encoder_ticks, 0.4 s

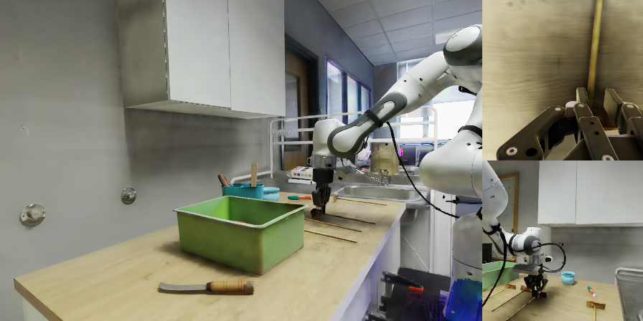R joints -118 31 91 -138 -43 133 4, 444 -221 22, 8 0 -100, 2 100 0, 26. Camera 75 786 292, 59 -81 -6, -81 -59 -4
705,2403,3082,482,1557,3563,2090,26

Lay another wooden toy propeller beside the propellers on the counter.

631,2420,3200,497,1593,3493,2107,25
